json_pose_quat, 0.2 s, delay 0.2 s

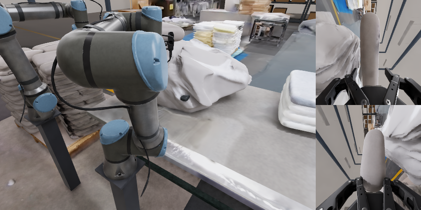R 483 -206 476, 85 53 1, 1 0 -100, 50. L 532 29 473, 82 -57 -1, 2 2 100, 87. Camera -343 -806 685, 68 49 -54, 58 -82 -1
{"right": {"position": [0.483, -0.206, 0.476], "rotation": [0.620, -0.618, 0.339, -0.344], "gripper": 0.050}, "left": {"position": [0.532, 0.029, 0.473], "rotation": [0.628, 0.625, 0.336, 0.318], "gripper": 0.087}}

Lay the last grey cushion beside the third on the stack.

{"right": {"position": [0.483, -0.206, 0.477], "gripper": 0.009}, "left": {"position": [0.584, -0.006, 0.469], "rotation": [0.634, 0.623, 0.336, 0.312]}}
